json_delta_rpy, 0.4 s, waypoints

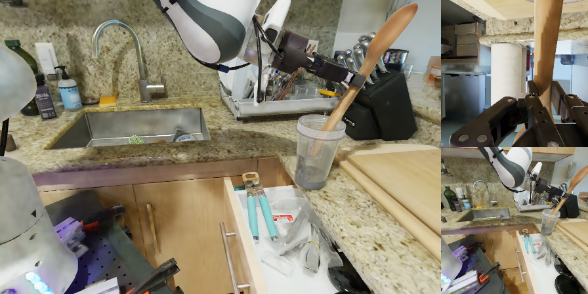R 569 -268 255, 53 -79 -31, 83 56 -1, 22. Camera 38 -435 359, 62 63 -46, 72 -70 1

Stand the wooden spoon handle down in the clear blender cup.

{"arm": {"position": {"x": 3.7, "y": 4.5, "z": -29.7}, "rotation": {"roll": 0.2, "pitch": -0.3, "yaw": 0.1}, "grip": 0.00}}
